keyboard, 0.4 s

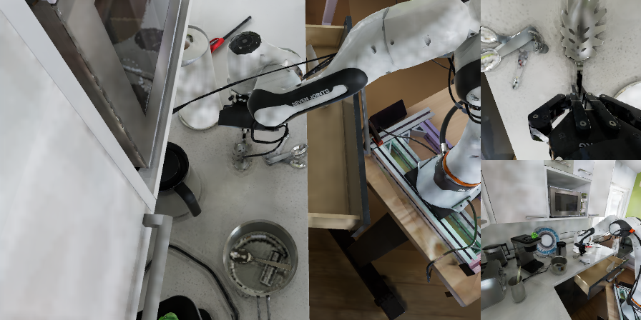R 7 928 564, 1 100 0, -99 1 13, 10. Camera 948, -1 90 44, 100 1 0

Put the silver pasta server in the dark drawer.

> r30 x10
